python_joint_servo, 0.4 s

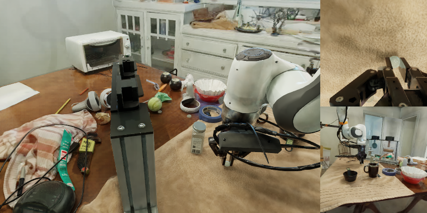R joints -7 13 11 -147 -20 159 88, 450 37 27, 3 -7 -100, 91 42 -1, 19. Camera 391 529 499, 45 -73 -52, -86 -52 -1
arm.servo_j([-0.129, 0.221, 0.190, -2.561, -0.353, 2.768, 1.534])
arm.gripper.move(0.019)

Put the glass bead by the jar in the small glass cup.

arm.servo_j([-0.222, 0.021, 0.188, -2.600, -0.181, 2.634, 1.345])
arm.gripper.move(0.000)
